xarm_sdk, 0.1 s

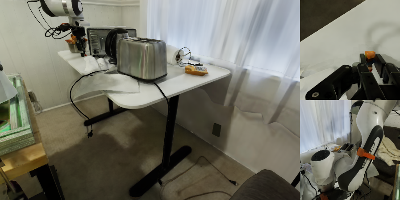R 431 413 58, 2 2 -100, 54 84 3, 21. Camera 105 -653 279, 58 67 -47, 77 -64 3
arm.set_servo_cartesian([430.6, 412.6, 57.7, 178.3, 0.4, 147.3])
arm.set_gripper_position(208)

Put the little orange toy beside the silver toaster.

arm.set_servo_cartesian([424.3, 405.1, 62.7, 179.7, 0.2, 147.9])
arm.set_gripper_position(0)
